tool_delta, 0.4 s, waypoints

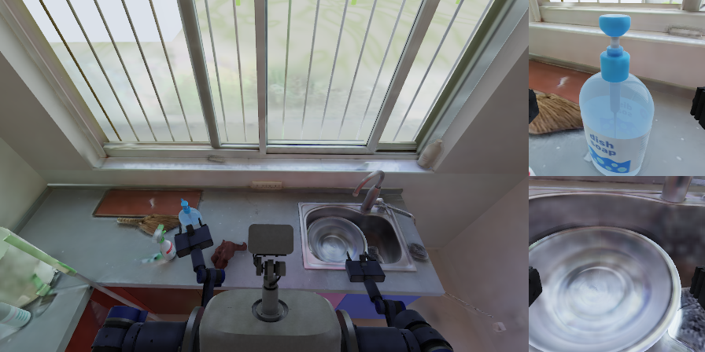R 449 1151 523, 3 37 93, 100 -3 -2, 82. L -355 969 592, -38 17 91, 92 0 39, 82. Camera 1215, -1 74 68, 100 1 0

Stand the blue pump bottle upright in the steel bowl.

R496501499500500500500 L491497578503501501487
